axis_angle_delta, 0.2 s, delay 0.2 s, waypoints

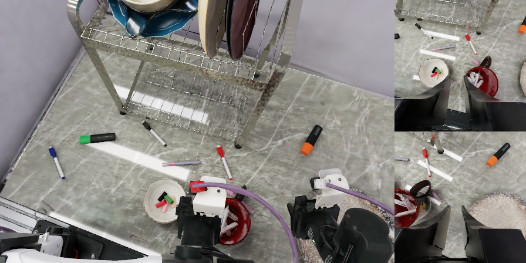R 286 -212 159, 67 35 -65, 47 -88 1, 26. L 209 -5 195, 79 18 -58, 22 -98 0, 28. Camera 169 -9 760, 32 11 -94, 33 -94 0

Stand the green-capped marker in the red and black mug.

right position: 0.1 0.0 0.1; rotation: -0.02 -0.45 0.89 0.6; gripper: 2.6
left position: 0.1 0.6 0.3; rotation: 0.65 0.73 0.23 0.9; gripper: 2.8
